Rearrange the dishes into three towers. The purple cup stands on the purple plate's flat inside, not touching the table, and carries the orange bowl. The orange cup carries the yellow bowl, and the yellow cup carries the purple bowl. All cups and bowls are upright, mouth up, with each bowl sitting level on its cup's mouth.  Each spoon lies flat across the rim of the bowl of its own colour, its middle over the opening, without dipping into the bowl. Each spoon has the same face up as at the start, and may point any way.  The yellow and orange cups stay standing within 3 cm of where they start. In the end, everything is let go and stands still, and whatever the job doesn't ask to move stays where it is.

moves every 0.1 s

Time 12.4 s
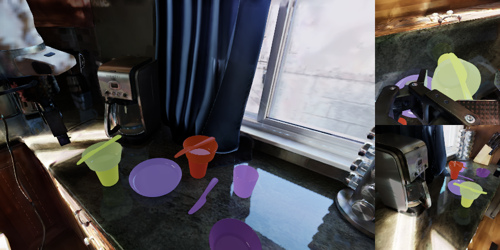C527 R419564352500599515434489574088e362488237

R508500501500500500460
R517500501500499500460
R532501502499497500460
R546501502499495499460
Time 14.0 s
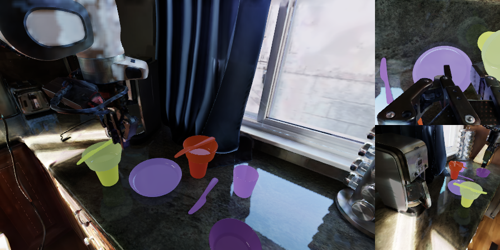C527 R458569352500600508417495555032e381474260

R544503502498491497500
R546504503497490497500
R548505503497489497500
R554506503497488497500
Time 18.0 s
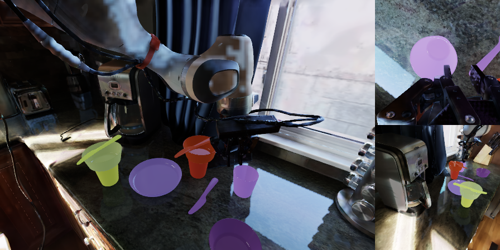C527 R536592362513599500401513497032e429488306

R504499503
R502500502
hold
hold
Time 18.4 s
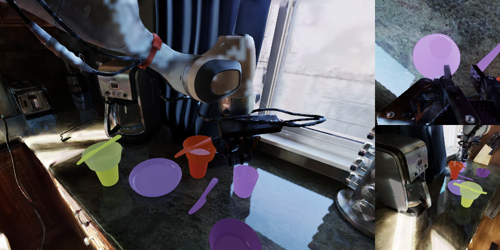C527 R537592362513599501401513497032e430489306

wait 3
R500508498
R501517497
R501524496
R500529495
R499528495
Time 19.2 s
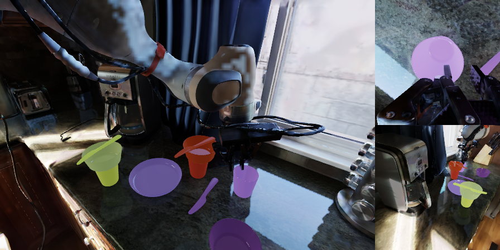C527 R538598362513599500401513497032e432490307

R498524497
R497518498
R497514498
R496509498
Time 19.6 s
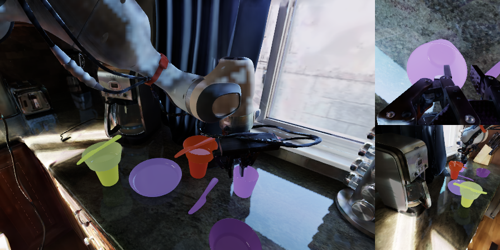C527 R538604362513599500401513497032e434492309

R496505498
R496502498
R496501498
R495500498500500500468
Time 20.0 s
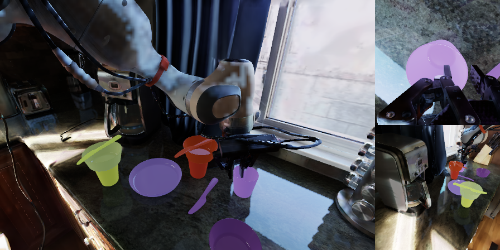C527 R538605362513599500401513497031e434493309

R495500498500500500469
R495500498500500500471
R496500498500500500481
R497498498500500500491
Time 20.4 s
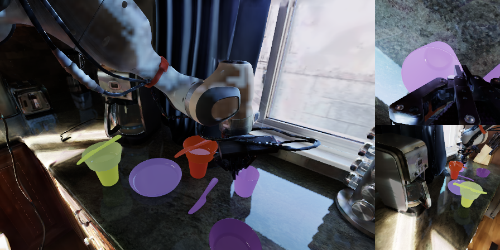C527 R538606362513599500401513497004e434492309

R497497499
R497497499
R498497499
R499498500
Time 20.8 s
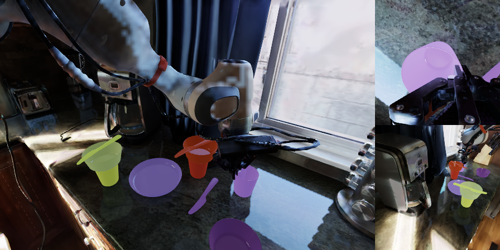C527 R537605361513599500401513497003e433492308

hold
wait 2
R501493499
R501485499
R499466498500501500497
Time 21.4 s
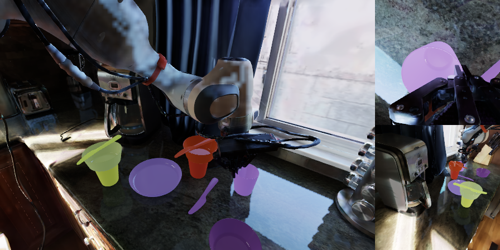C527 R538603362513599501401513497003e432491307

R497450496499502500497
R488436497498504501497
R481428498498506501497
R471429502497508501497
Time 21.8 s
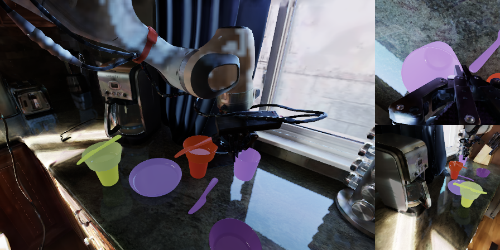C527 R535586362514599503401514499003e427485303

R463432506497509501497
R454441510497510501497
R448448512497511501497
R448461510496510500497
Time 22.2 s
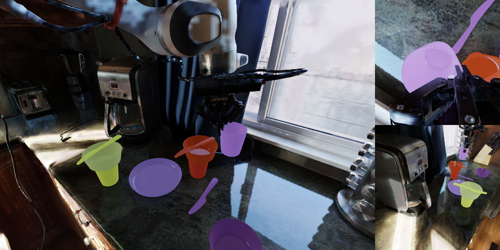C527 R522567367513599502401513507003e417479297

R450472508496509500497
R454479507496509500497
R468488501497507501497
R469491502497507500497
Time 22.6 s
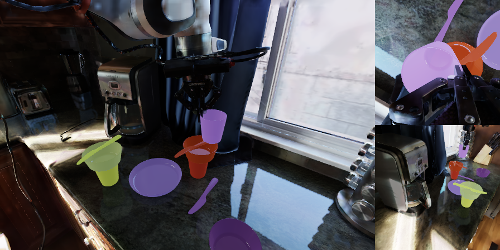C527 R509560372513599501402513512003e410476293

R466493503497507500497
R460493507496508500497
R468494505496507500497
R467496505497507500497
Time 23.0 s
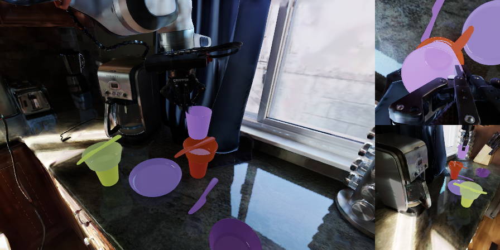C527 R498559376512599500402512516003e406475291

R466500505497507500497
R461502507497508499497
R470502504497506499497
R469506504497507499497
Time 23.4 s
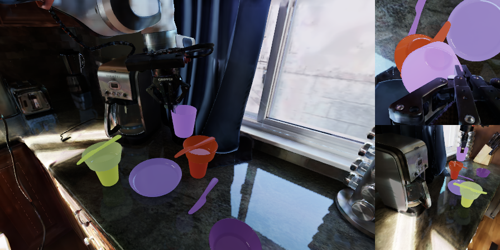C527 R487560379512599500403512520003e403474289

R468510504497507499497
R465515507497508499497
R474511505498506498497
R477516505498506498497
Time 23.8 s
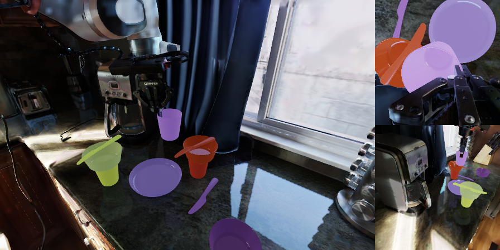C527 R477564382511599497403511524003e401474288

R478521505499507497497
R476528506499508497497
R482522504499506497497
R485526502499506498497
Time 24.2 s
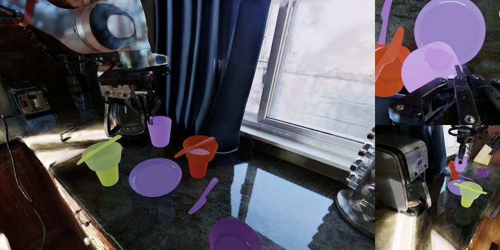C527 R469571384510599496405511528003e400473288

R488530500500507498497
R488537499500508497497
R492529500500506497497
R495530498499505498497
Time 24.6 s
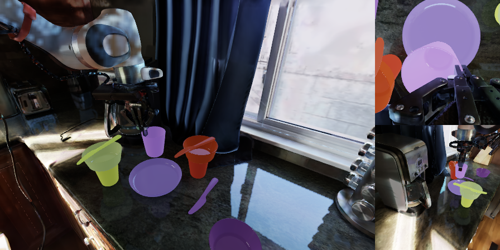C527 R464581383511599496406511532003e400473288

R500530497499505498497
R503531497499505498497
R504530498499505498497
R505524499499504498497
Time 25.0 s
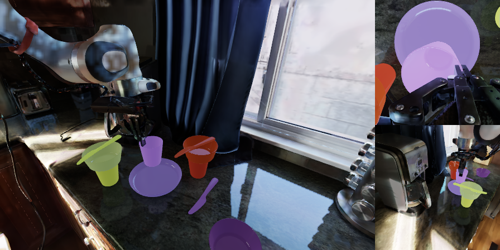C527 R462588381510599496407511534003e400474289

R507520499499504498497
R508516499499503498497
R509513499500503498497
R510512499500503498497
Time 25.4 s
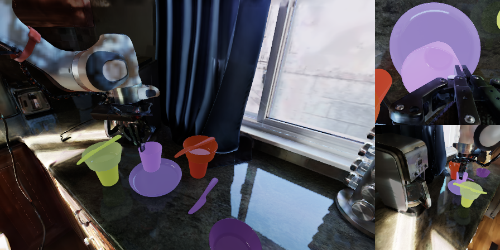C527 R461594380510599496407511535003e401474291

R511512499499503498497
R512512498499503498497
R512512499499503498497
R512510500499503498497
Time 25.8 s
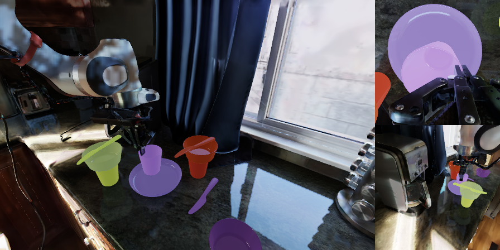C527 R461596379510599496407511535003e401474291

R512507500499503498497
R512504501499503498497
R512503501499503497497
R511502502499503497497
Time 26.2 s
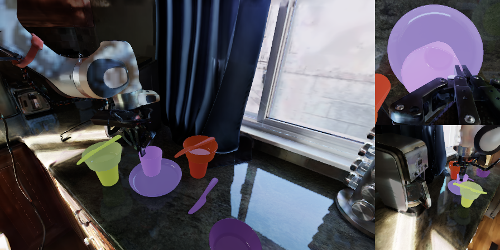C527 R461597379511599495407512536003e402474292

R511502502499503498497
R509502502
R507501503
R505500504
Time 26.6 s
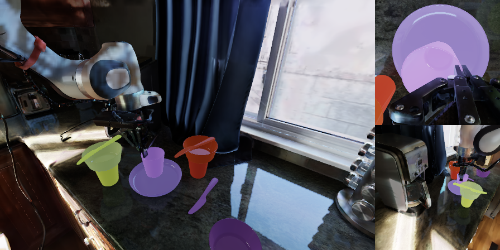C527 R463598378512599495408513538003e402475292

R503500504
R501499503
hold
hold
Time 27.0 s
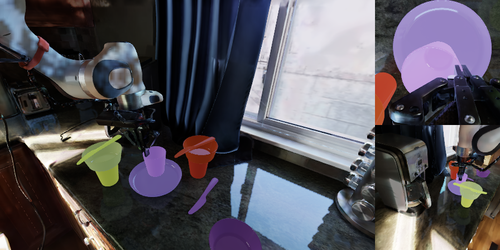C527 R464598380512599495408513538003e403475293

R498499498
R498499498
R498500498
R498500498
R498500498
R498500498
R498500498
R498500498
R498499498
R498499498
hold
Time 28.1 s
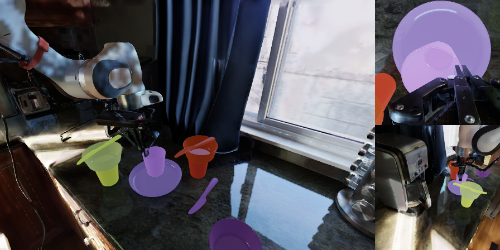C527 R464598379512599494408513538003e403475294

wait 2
R500506500
R501513501
R501519502
R502523504
R504522506
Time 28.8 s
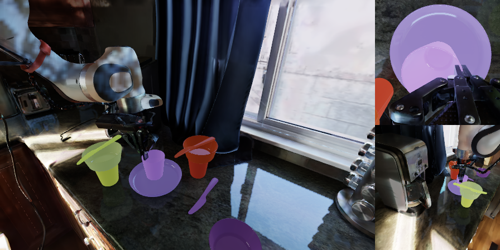C527 R463601378511599493408513537003e404475295

R504520507
R504515507503500498497
R504510507503500498497
R503507506503500498529
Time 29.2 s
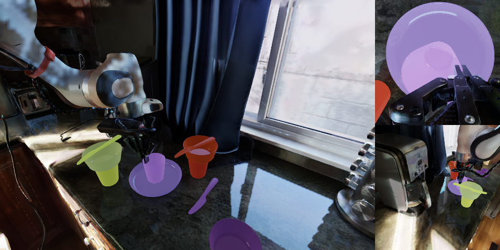C527 R464604379511599493408513537004e405476297

R503505506503500499529
R503504506502500499527
R503505505502500499518
R502497504502500499509
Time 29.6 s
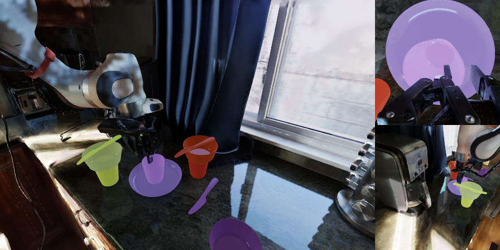C527 R464605380512599494408513537032e405476297

R501489503
R503474503
R505459504500501499500
R520449506499503498500
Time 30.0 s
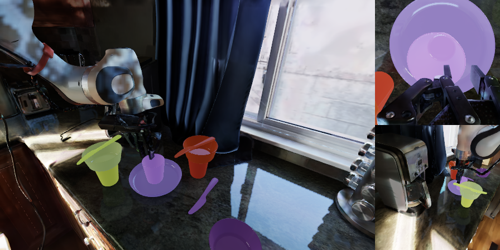C527 R466600381513599496409514538032e404476295

R533445508497504497500
R542453509496505496500
R546464509496505497500
R544475509495505497500
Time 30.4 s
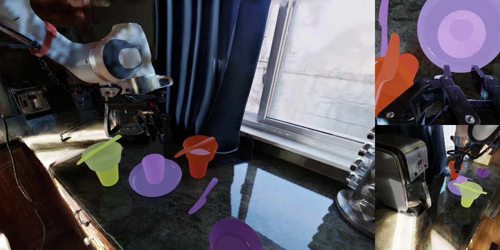C527 R476586384518598495411518541032e405475295

R544484510495504498500
R541489511495504498500
R537491510495504499500
R531492508496503500500
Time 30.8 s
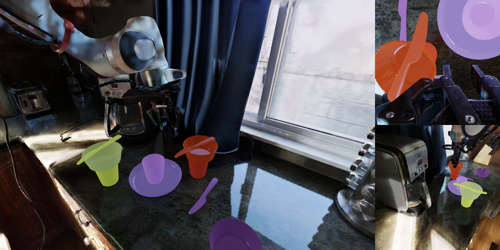C527 R488582387521597493413522544032e408477299

R524493506496503500500
R520494505496502500500
R517495504496502501500
R515496503497502501500
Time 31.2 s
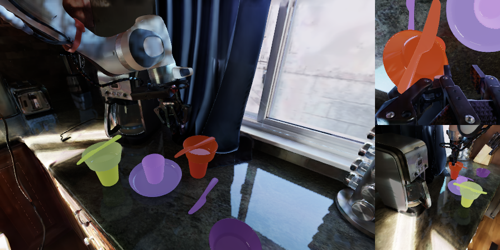C527 R493581389522597491414524545032e411479302

R514496502497501501500
R513497501497501501500
R513496501497501501500
R512496501497501501500
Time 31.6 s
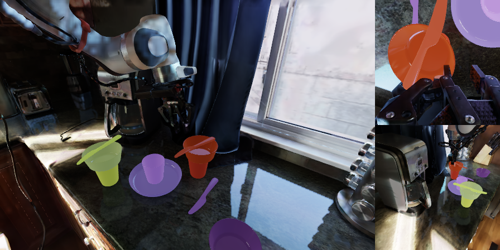C527 R496581390523597491415525546032e412480304

R509497500497501502500
R506497499497500502500
R504498499497500502500
R503498498498500502500
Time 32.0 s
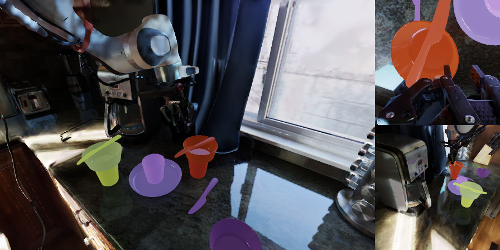C527 R497580390523597490415525546032e413481305

R503498498498500502500
R502498498498500502500
R502498499
hold
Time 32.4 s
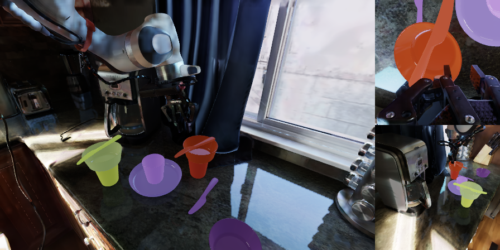C527 R498580390522597489415525547032e414481305

hold
R498500501
R498500501
R498500500
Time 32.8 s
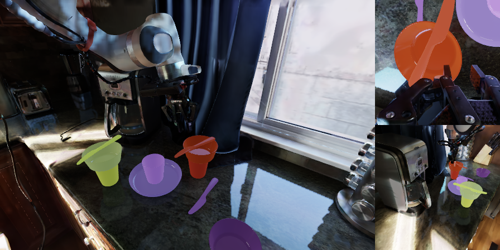C527 R498580390522597488415525546032e414481306

hold
hold
hold
hold
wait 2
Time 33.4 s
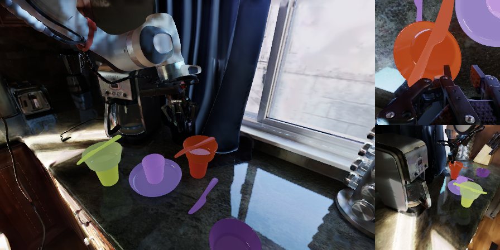C527 R498580390521597488415524546032e414481306

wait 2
R500509498
R501518497
R501525496
R502530497
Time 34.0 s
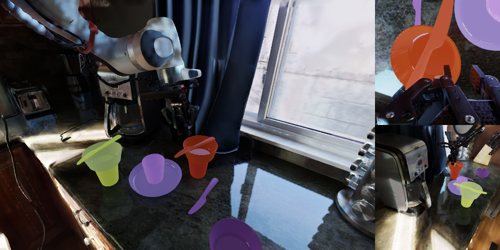C527 R498583389520597487414524546032e415482306

R504529499
R505527500
R505522501
R505518501
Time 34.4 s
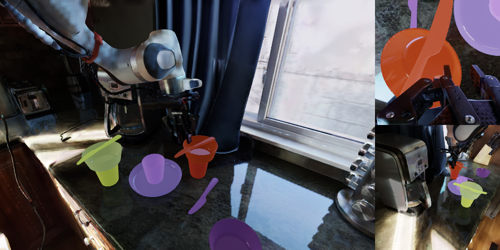C527 R498590388519597487414523546032e416483308

R504512502
R504508502501500497500
R503505502501500497500
R503503502502500497500
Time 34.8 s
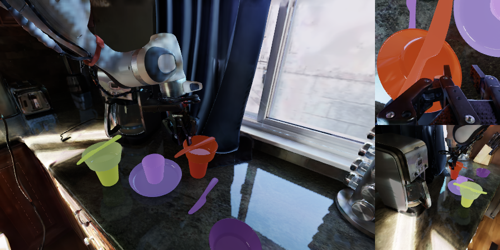C527 R498592388519597487414523545032e417483308

R503503502502500497468
R503503502502500497468
R503503500501500498471
R503502499500501498481
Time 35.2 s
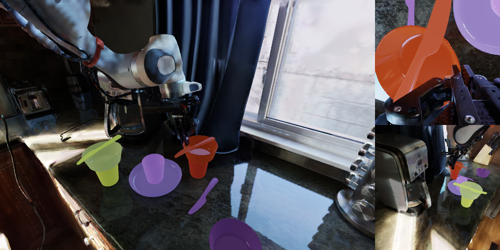C527 R499593389520597489414523545007e417483308

R503500498500501498490
hold
hold
hold
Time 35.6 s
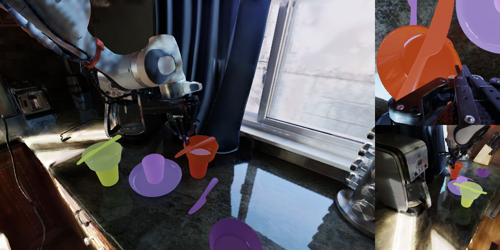C527 R500593389522597489415524546003e417483308

hold
R498501499
R498501499
R498501499
R498495499
R498490499
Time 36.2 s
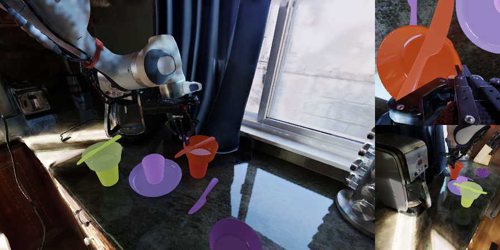C527 R499593388522597489415525546003e416483308

R490486498
R483480496500499500498
R469478493499498500498
R458477490499497500498
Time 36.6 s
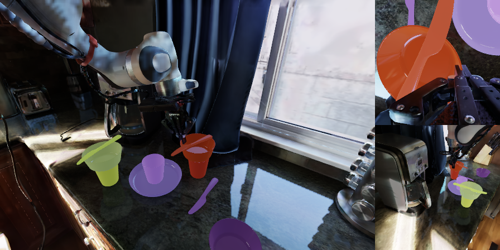C527 R495590388522597490414525545003e414481306

R459480489499497501498
R455482487499497501498
R453485486499497501498
R450486485498497500498
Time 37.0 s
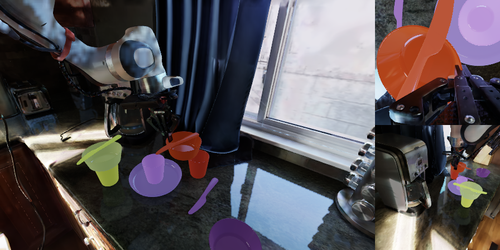C527 R483588386522597490413524542003e408478300

R460488487499497500498
R461489488499497500498
R465491488
R467493490499497499498
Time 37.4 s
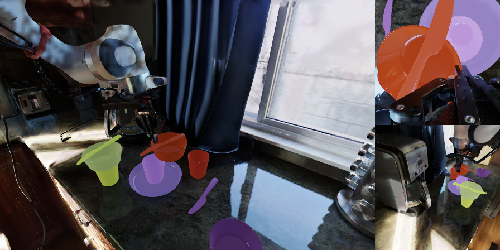C527 R471587383521597490411524540003e403475294

R470493492
R475493494
R480494496
R485495498
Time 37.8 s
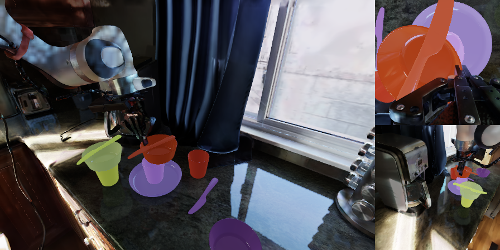C527 R464588381522597490411524538003e400474290

R489495499501499499498
R490495501
R491495501
R491495502
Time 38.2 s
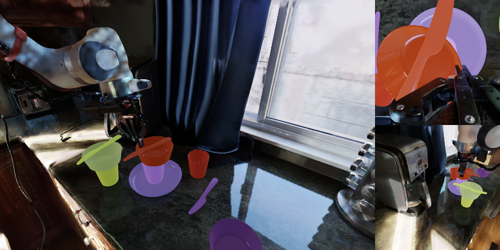C527 R461589379522597490411524538003e399473289

R491495502501498499498
R494494503
R496493503
R499492504
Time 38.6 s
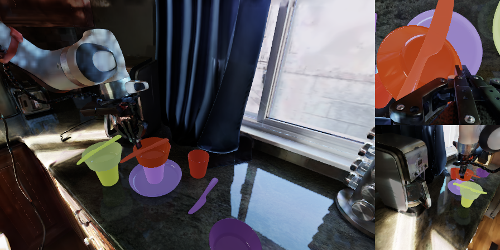C527 R459590379522597490410524537003e398473288

R500491504
R500491504
R500491504
R500492504
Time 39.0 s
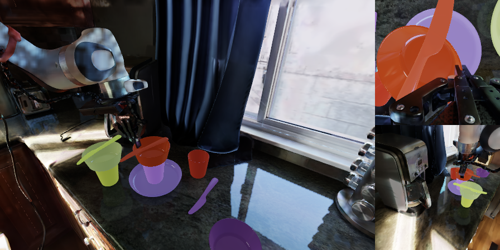C527 R458589379522597491410524537003e398473287

R501494502
R502497501
R503499500
R503500499
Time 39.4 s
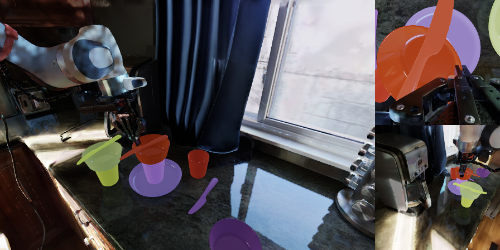C527 R458587380523597492410524536003e397473287

R502501500
R501501500
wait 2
R501505502
R502510503498500500498
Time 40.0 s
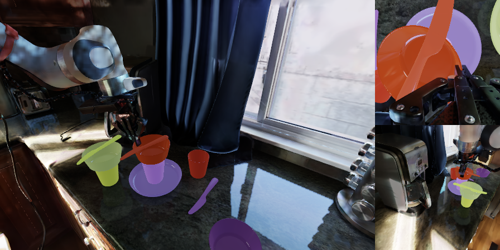C527 R459588380523597491410524536003e397473287

R503513504
R503515505
R503514505
R502512505
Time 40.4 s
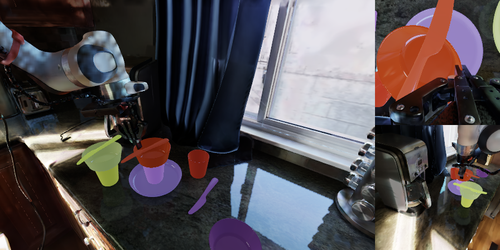C527 R459591379523597489410525536003e399474289

R502509505
R502506506
R502504506502501499530
R502503506502501499530
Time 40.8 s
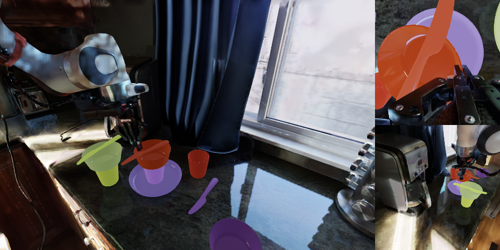C527 R459592380523597488410526536009e399474290

R502503506502500499527
R501503505502500500518
R500495504501500500509
R499486503
